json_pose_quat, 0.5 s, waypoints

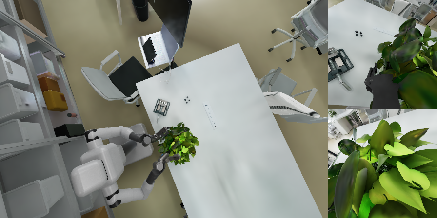R 549 -111 158, 80 23 -55, 12 -96 -23, 44. L 548 24 158, 84 -2 -54, 13 -96 24, 45. Camera 518 122 1332, 4 9 -100, 92 -38 0
{"right": {"position": [0.549, -0.111, 0.158], "rotation": [0.133, -0.880, 0.000, -0.455], "gripper": 0.044}, "left": {"position": [0.548, 0.024, 0.158], "rotation": [0.075, 0.870, 0.118, 0.472], "gripper": 0.045}}

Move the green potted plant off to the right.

{"right": {"position": [0.551, -0.107, 0.158], "rotation": [0.133, -0.880, 0.001, -0.455]}, "left": {"position": [0.550, 0.019, 0.158], "rotation": [0.073, 0.870, 0.117, 0.473], "gripper": 0.043}}
